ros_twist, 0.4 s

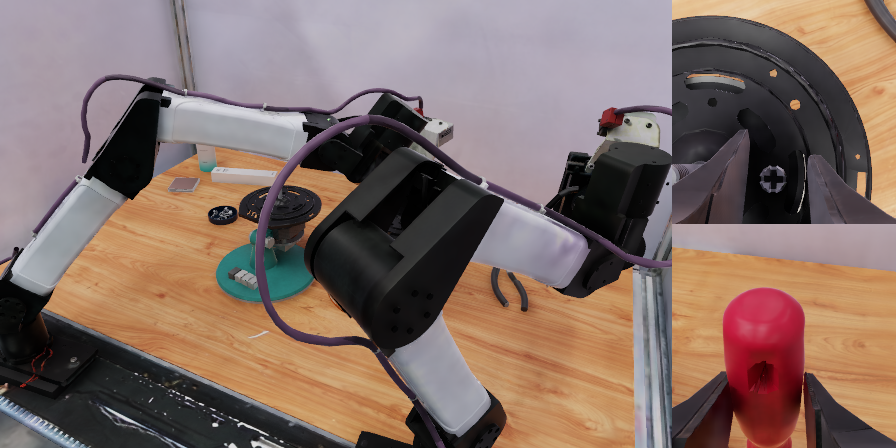R 331 -421 251, 100 8 -2, 8 -100 -3, 28. L 375 -201 158, 73 -43 -53, -50 -86 1, 25. Camera -369 -308 585, 81 28 -52, 33 -94 1

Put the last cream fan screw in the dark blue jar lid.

right_twist: {linear: {x: 0.000, y: 0.000, z: 0.000}, angular: {x: 0.00, y: 0.00, z: 0.00}}
right_gripper: {position: 0.000}
left_twist: {linear: {x: 0.008, y: 0.004, z: 0.029}, angular: {x: -0.01, y: -0.03, z: 0.01}}
left_gripper: {position: 0.005}
